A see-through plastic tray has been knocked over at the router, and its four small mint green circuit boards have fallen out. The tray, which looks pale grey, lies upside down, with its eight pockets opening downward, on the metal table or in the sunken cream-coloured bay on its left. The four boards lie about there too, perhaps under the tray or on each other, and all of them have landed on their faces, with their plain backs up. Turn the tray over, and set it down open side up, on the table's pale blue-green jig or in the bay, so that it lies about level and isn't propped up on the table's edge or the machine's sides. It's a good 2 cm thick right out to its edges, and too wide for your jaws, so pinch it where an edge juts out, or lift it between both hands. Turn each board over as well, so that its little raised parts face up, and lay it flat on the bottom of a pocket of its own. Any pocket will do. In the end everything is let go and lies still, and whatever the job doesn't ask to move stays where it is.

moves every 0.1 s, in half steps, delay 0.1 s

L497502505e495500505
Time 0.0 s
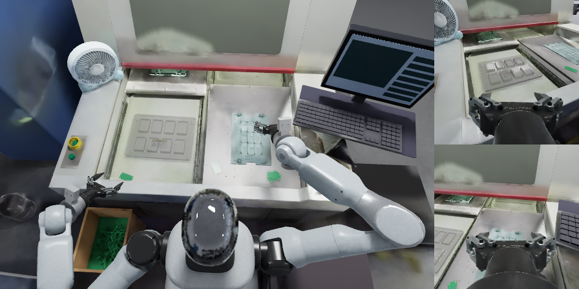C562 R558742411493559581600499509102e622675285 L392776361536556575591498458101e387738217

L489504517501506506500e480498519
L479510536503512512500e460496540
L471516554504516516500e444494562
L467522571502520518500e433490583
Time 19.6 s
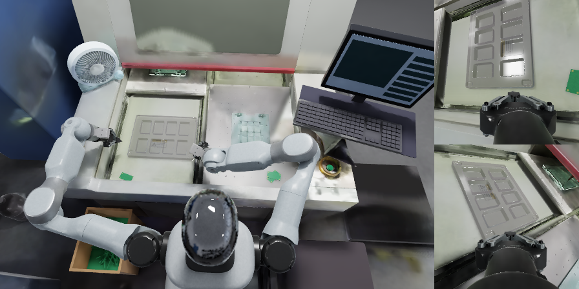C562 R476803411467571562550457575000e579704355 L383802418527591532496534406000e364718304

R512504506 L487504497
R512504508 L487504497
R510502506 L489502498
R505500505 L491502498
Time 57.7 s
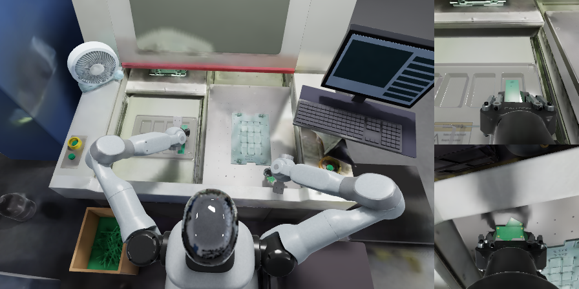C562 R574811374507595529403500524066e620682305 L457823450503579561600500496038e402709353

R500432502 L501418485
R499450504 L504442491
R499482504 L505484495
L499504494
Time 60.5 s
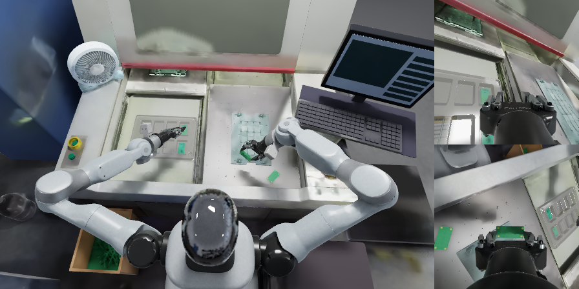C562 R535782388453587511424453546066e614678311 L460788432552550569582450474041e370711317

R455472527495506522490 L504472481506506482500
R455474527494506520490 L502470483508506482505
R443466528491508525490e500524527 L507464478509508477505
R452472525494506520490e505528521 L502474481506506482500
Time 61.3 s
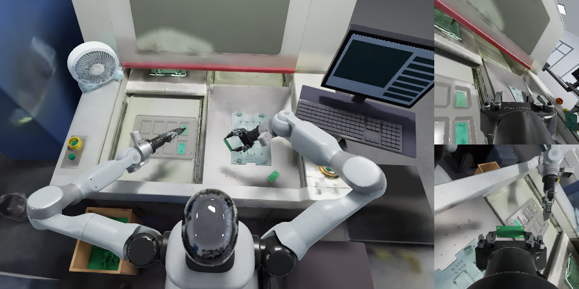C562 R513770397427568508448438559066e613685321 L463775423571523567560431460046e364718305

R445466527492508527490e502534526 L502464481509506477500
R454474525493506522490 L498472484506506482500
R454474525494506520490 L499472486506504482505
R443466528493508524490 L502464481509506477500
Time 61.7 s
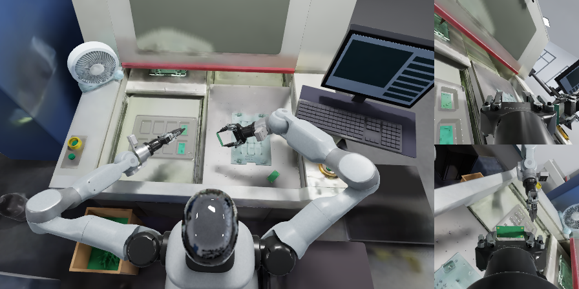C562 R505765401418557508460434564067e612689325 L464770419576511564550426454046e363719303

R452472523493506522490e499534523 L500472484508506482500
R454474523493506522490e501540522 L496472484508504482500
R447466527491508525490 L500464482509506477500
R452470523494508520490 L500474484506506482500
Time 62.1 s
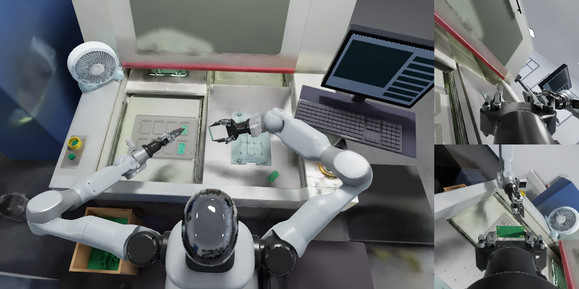C562 R494759405410543509474433570067e611695330 L465763415579495561536422448050e363720302

R452472523495506522490 L501472485508506482500
R445466527492508527490e490542527 L502464481509506477500
R452474521492506520490e493542524 L500474484506506482500
R455474520492506520490 L501474485507506484500
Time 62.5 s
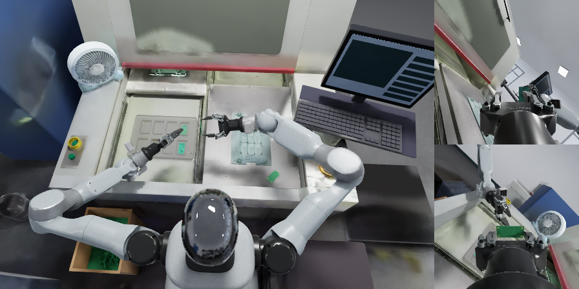C562 R484753409405529511488434574067e609700335 L465757410580481557521421443050e364722304

R456470522492506520490 L501472485509504484500
R459476518494506518490 L503476485507504484500
R471480517497504513490e493532514 L502482489506504488500
R486490509497502507490e502532508 L509486504503502495500
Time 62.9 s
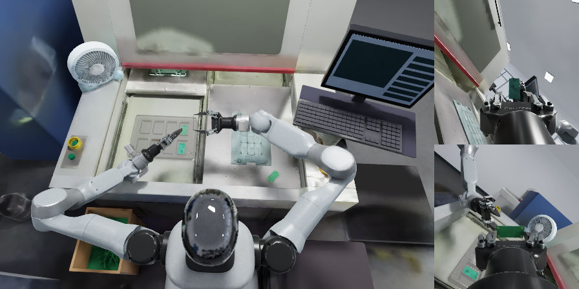C562 R475748412402517514500437578067e606705339 L466752407579469552509421439050e364722306

R495496505 L515490513
R501496504 L517490512
R501498504 L512490509
L512490509
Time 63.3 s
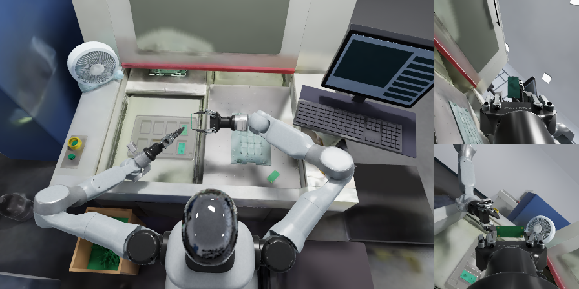C562 R474748413402516514501438578067e607709340 L468751408579468552509421439050e365722308

Re508520498 L510492508
Re508524498 L510492506
L508492506
L510492508
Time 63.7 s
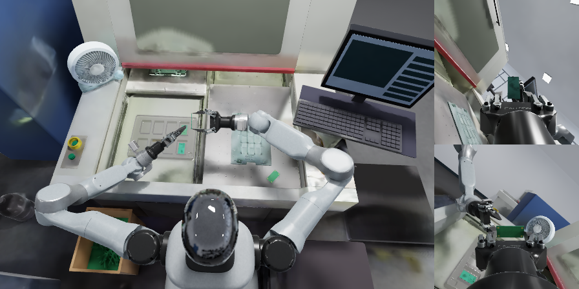C562 R474748413402516514501438578067e607711339 L470750410579468552509421439050e366722310

L508492506
L503494503
Re504516499 L500496502
Re504514499 L500496502
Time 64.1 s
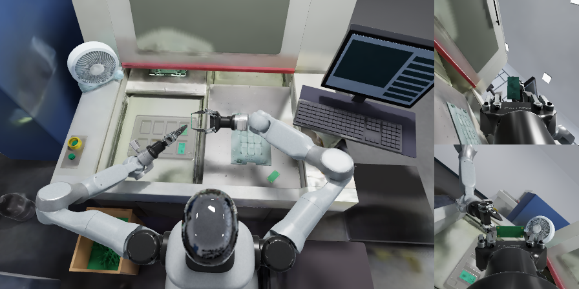C562 R474748413402516514501438578067e607711339 L471749410579468552509421439050e366722311

L500496502
L500496502
hold
hold
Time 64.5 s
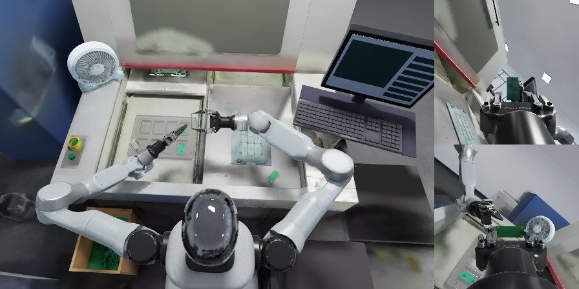C562 R474748413402516514501438578067e608713339 L471749410579468552509422439050e366722311

hold
hold
hold
L510494508
L518490514
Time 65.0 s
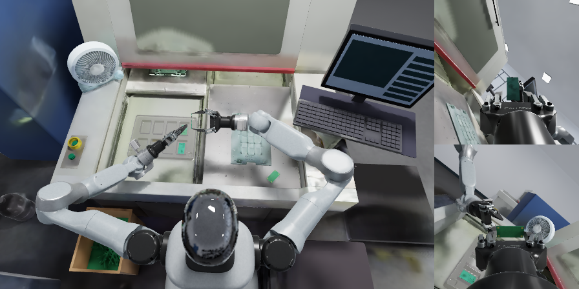C562 R474748413402516514501438578067e608713339 L471749411579468552509421439050e366722312

L519488512
L512492509
L510494508
L510496506
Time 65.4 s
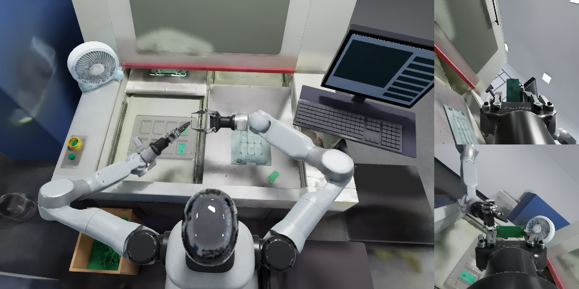C562 R474748413402516514501438578067e608713339 L475747413579468552509422439050e367722314

L508496506
L508496506
L507498505
L505498503
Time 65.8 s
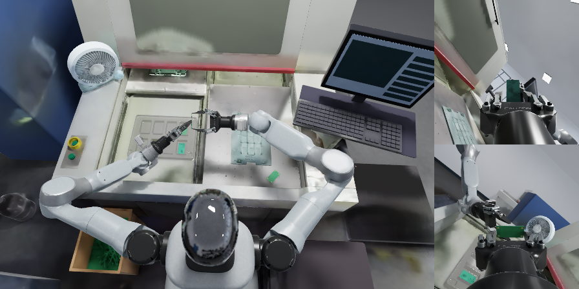C562 R474748413402516514501438578067e608713339 L476746414579468552509422438050e368721316

L503498503
L503500503500500500460
L504500501500500500460
L502500500500500500460
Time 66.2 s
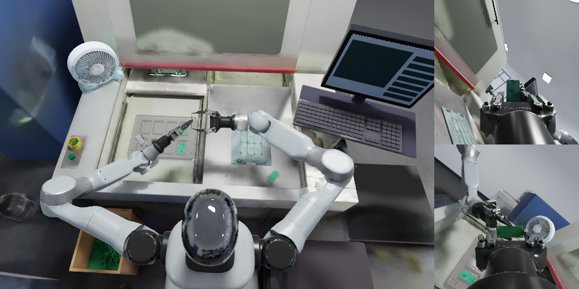C562 R474748413402516514501438578067e608713339 L477746415579468552509422438037e368721317

L500500500500500500467
L500502500500500500467
L500502500500500500467
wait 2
R500498498500500500523
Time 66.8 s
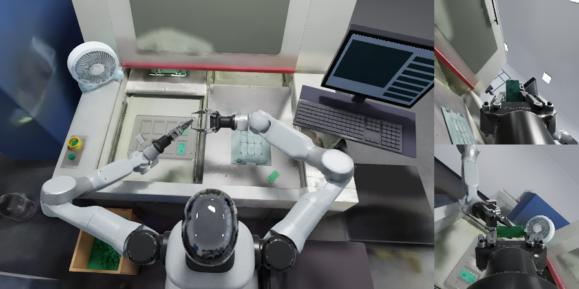C562 R475748413402516515501438578067e608713339 L477746415579468552509422438033e368721317

R502498498500500500523
R516496496500500500520
R530494495500500500507
R552490494 L493502495
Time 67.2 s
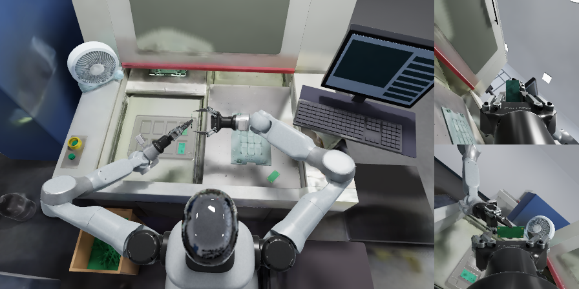C562 R476747413402516514501438578088e609713338 L477746415579468552509422438033e368721317

R565490489e539512462 L486504491
R568490493e540514460 L483508488
R560510484500498490500 L499490494491498512490
R556530477499496480500 L512470499483496524490
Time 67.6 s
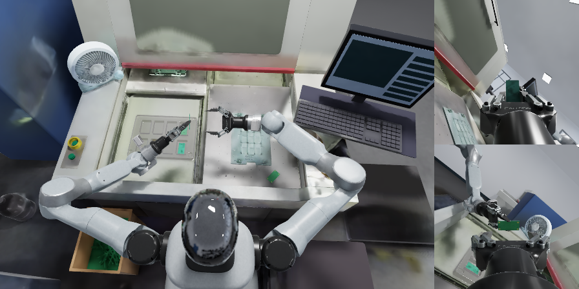C562 R490746410403518513499438578088e616714330 L475748415580473554513420441033e367721313

R538524485500498484500 L513458495491498514490
R538524485500498484495 L515466493491500514490
R550536476499496476495 L516468498483498524490
R542524486498498482500 L512460497491498516490
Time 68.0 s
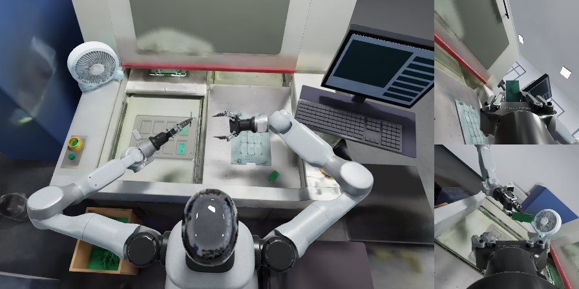C562 R498751407405530511490438578086e619712326 L476742415581489558525418449033e364718305

R540524487498498484500 L513464495491498516490
R551536480499496478500 L512472499483496524490
R540524487500498484500 L513460495491498516490
R538522485500498484495 L507480496492498518490
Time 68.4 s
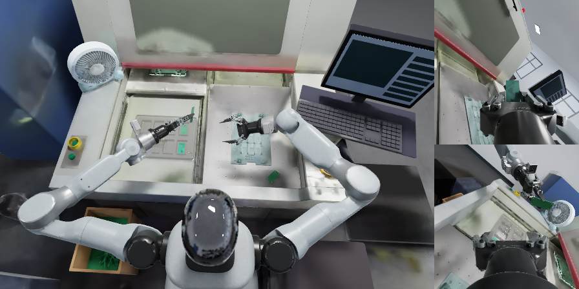C562 R507757404410542509480441578084e622709322 L478735416580505560538418457033e363715300

R550536478499496476495 L502494500485496526490
R540524485498498482500 L504482499492498518490
R540522485498498484500 L498504498494498518490
R552534478499496478500 L484530502490496527490
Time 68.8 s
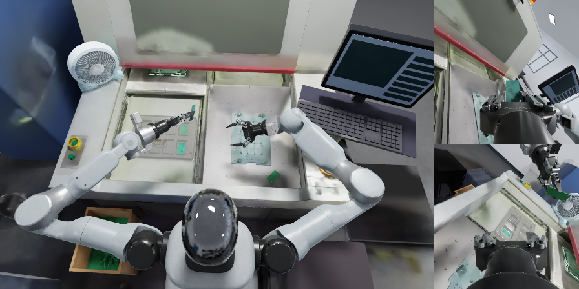C562 R515762400416554507470444577080e623708319 L478734417576522561551422464033e363712300

R540526487498498484500 L490516500492498520490
R537524483498498482494 L486520503494496520490
R552534478499496476494 L477540505490494529490
R540522485500498484500 L484528502494496520490
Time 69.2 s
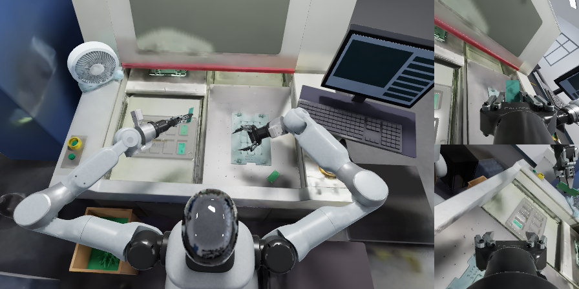C562 R526768396426567504459451577075e625706316 L474742417567541562567431473033e364709302

R540524485498498484500 L484526504494496520490
R552534478499496476500 L475544506490494529490
R540524485498498484500 L484528504494496520490
R537524483498498484494 L478536503496496517490e505498511
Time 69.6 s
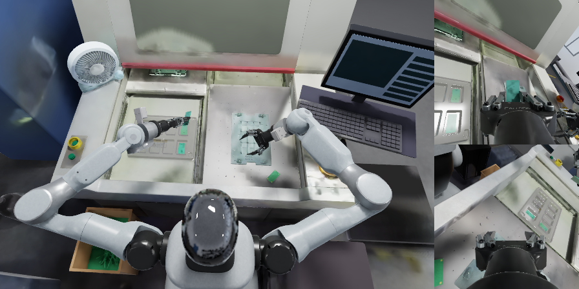C562 R534773393434575502452456576075e626705314 L471747418559552562577440477033e366706304

R552534478499496478494 L468554503494494526490
R537524483498496484500e500482490 L482540500494496520490
R531520485499498486500e498480492 L482540502497498515490
R542524484500498482500 L470558503498496517490
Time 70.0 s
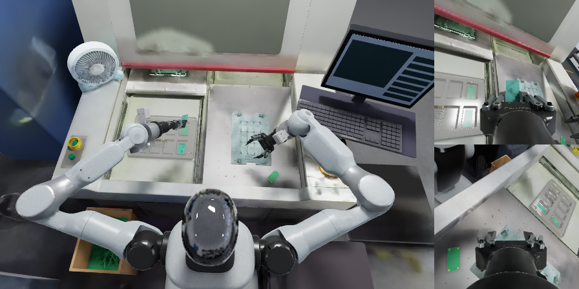C562 R542778390444583500446463575069e626703312 L466755419549561562585450482033e367705307

R543526482498498482500 L467566501496496519490
R541526480498498482495 L471564498496496517490
R543528480500496482495 L469564501498496517490
R543526480500496482500 L467570499498496519490
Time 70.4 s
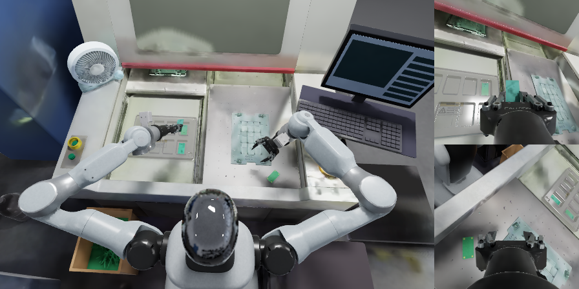C562 R550783387455589499439470574067e626701310 L459767420539568562591461486033e367705308

R543528480498498482500e497478495 L469570499498496519490
R543526480498498482500e493474495 L469570499498496517490
R543526482499496480500 L469570499496496517490
R543526482497496480494 L467568499496496519490
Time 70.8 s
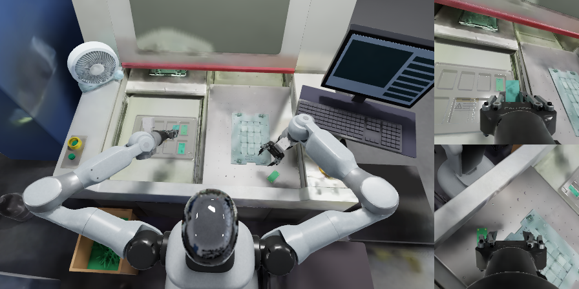C562 R559788383467594498435479573065e626698309 L452781421528573563596473489033e369705312

R543528480497496480494 L466566504498496519490
R543528480500496482495 L464568502498496517490
R538528479498496484500e493476495 L464568502498496517490
R539530481498498484500e490472500 L464568502498496519490
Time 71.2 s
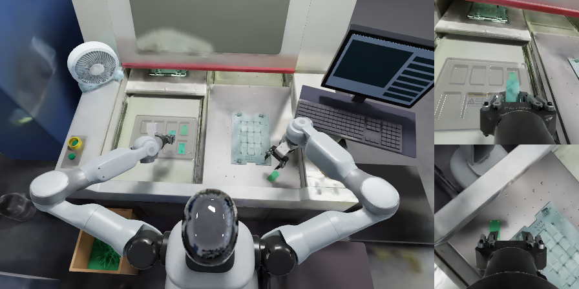C562 R568793380480598496430488571060e626697308 L446794421517576562599485492033e371705317

R536526486498498484500 L467560501498496517490
R522518489500500490500 L478540501498496511490
R515518493500500492500 L484534502499498506490
R513520493499498494500e491486506 L488534503499500506490
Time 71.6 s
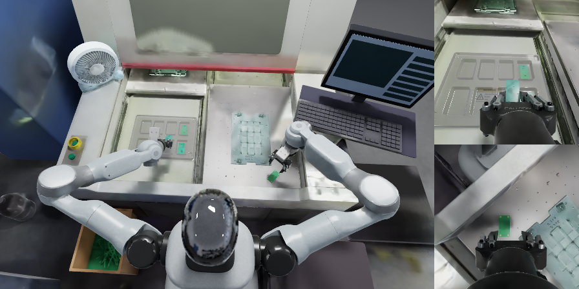C562 R574798377490599496429495570059e625693308 L440805422508578562600494495033e374706322

R510522491e489484507 L489536498
R511516493499500496500 L494526501501498504490
R509512496 L494522499
R505510497501500496500 L494518499499500504490
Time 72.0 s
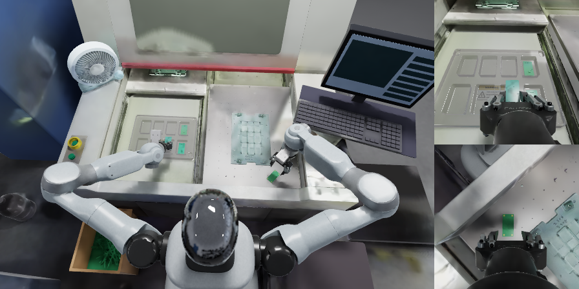C562 R576801376492600495428497569059e624692309 L439810422505578562600497496033e375707324

R505510497 L492514500
R503510495 L496512501
R503510497e491488506 L496512501
R503508497500500498500e490486509 L496510499
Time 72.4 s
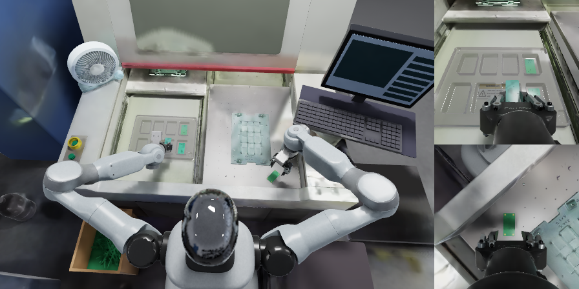C562 R576803376493600496428498569059e623692309 L438813422504579562600498496033e375708326

R505506497 L496510499500500502490
R503506497 L496510499
R502504498 L498506498
hold
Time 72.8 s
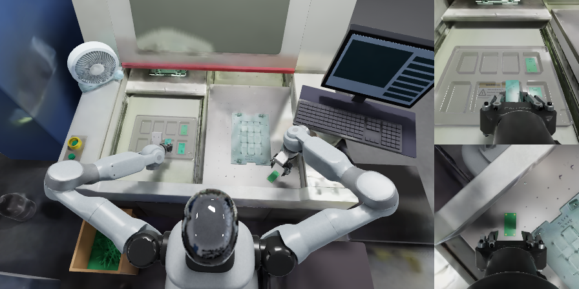C562 R577803376494600495428499569059e623690310 L438815422504579562600499496033e376708327

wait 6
R498524500 L500520500
R494546499500502498500 L500538500
R497542495 L498542498
R499524496 L498532500
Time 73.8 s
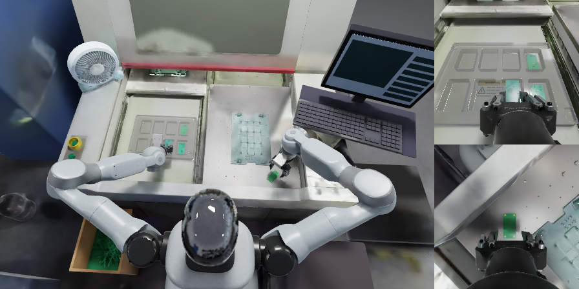C562 R576809376494600496428499570059e622691312 L438820422503579562600499496033e377710328

R500514500500500500493 L500520502
R500512502500500500493 L500516500
R500508502500500500460 L500508502500500500514
R500504502500500500460 L500506500500500500505
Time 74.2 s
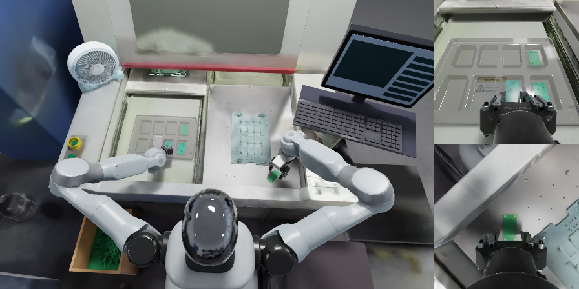C562 R576811375495600495428500570045e622692313 L437824422503579562600499496033e378711330

R500504500500502500460
R500500500500500500469 L500500500
R500500500500500500469
R500500500500500500469
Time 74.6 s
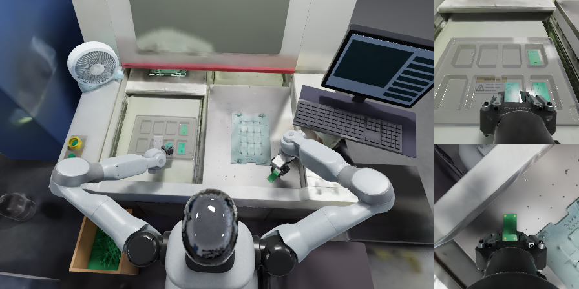C562 R576811376495600496429499570033e622692313 L437824422503578562600499496038e378711330

hold
R500502500 L500500500
L498502502
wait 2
R500496498 L500488498
R500488498 L500474498
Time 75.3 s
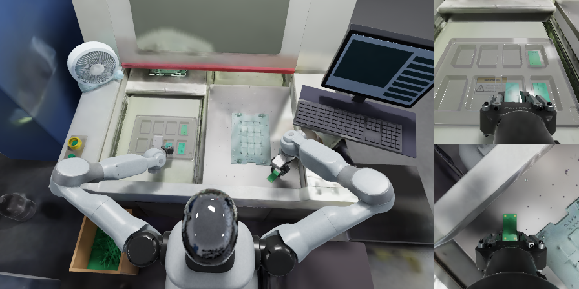C562 R576811376495600496429499570033e622692313 L437824423503578562600499496038e377711330

R500458500 L501440494
R500432502 L503416487
R497450507 L506442492
R497480505 L507482496
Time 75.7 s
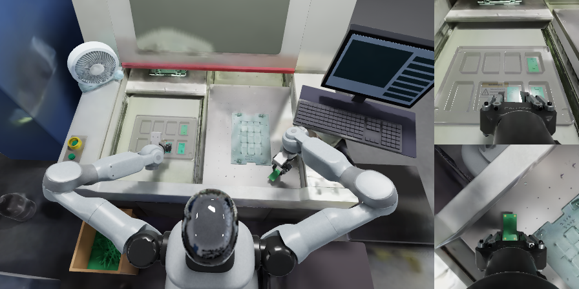C562 R577803375495600495429500570033e622690310 L437813422503578562600499496038e375708325

R500496498 L503502495
L501500496
Re495492503 L501500496
Re495492503 L501502496
L502500498
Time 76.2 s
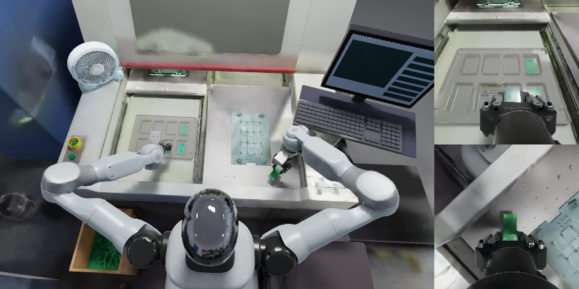C562 R577802375495600496429499570033e622689309 L437811421503578562600499496038e375707324

hold
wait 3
R470488497492504508490 L513486505503502493500
R443474495486510518490 L525472511505506485500
R447470502489510515490 L530468514504506483500
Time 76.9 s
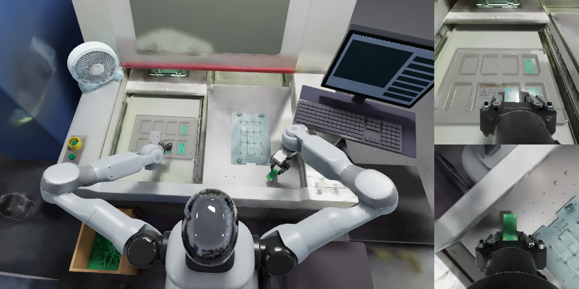C562 R572800374490599491430499572033e621688311 L439810421507578562600496495038e374707323

R449470501489510515490 L526468515504506483500
R440470499486512518490e476480522 L530466516506506482500
R447472502488510517490e476478520 L522468515507504484500
R451472501489510515490 L526466515505504485500
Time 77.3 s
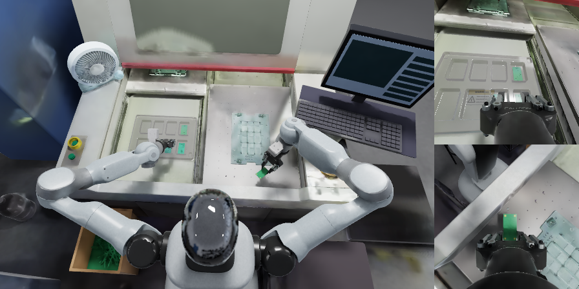C562 R559794373476596483436498577033e618686315 L445804423519574564598484490038e372708319

R444470498488512517490 L526464517506506482500
R447472500487510515490 L526466517506506482500
R447472500487510515490e480488519 L522470515504504483500
R440470499488512517490e479486517 L528466516504506483500
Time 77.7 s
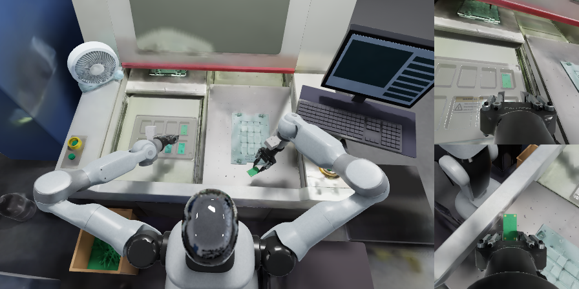C562 R545788371461589475443498582033e614685318 L452797426532568566594470485038e370709317

R451474501489510515490 L522470514505504485500
R449474501487512515490 L521472512504504483500
R439470502486512518490 L525468513506506480500
R449476503487510515490 L520472514507506484500
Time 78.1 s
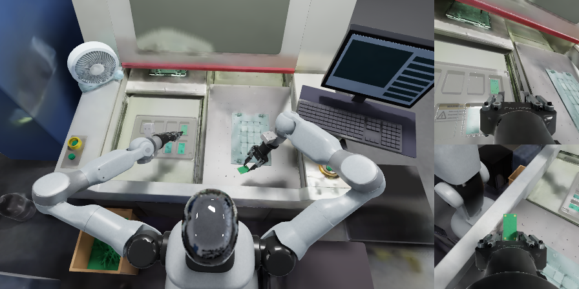C562 R535782371450581471449499586033e612684321 L457791428542562566590461480038e369710316

R449476510488510517490e481500523 L517472511507506484500
R442474513484512520490e478502528 L519468510508506482500
R460484513489510513490 L512474509507504486500
R460484515487510515490 L512474506507506486500
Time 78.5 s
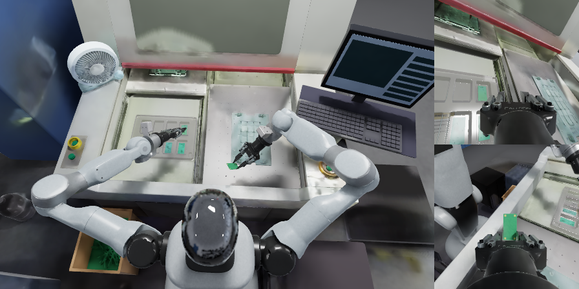C562 R523777372437571468456502590033e609685326 L462785429552554566583451474038e368712314

R443474519485512522490 L513468505511510483500
R458484516487510515490 L506478507509506488500
R458484516487510515490 L505478505508504488500
R443474519484512520490 L513468501511508483500
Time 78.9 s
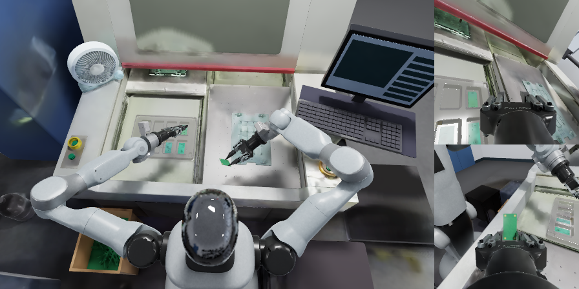C562 R514773375426559467463506593033e608688330 L465780429561544566576445467038e367713313

R458484514487508515490e485512522 L505476505509506486500
R458482516487510515490e486512520 L503480503508506488500
R447478520484514518490 L509470502511508483500
R458486516489510513490 L505478503509506488500
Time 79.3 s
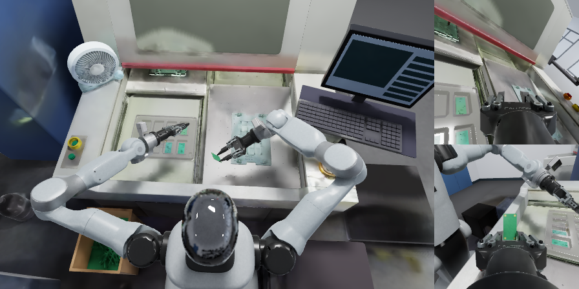C562 R503768377417545467469511594033e605692334 L468774429569533565567439459038e367715312

R457482518487508515490 L502480502509506488500
R444472525483514522490 L508468500512510483500
R463486517489508515490 L502480502508506488500
R474488522487508515490 L498482498510506490500
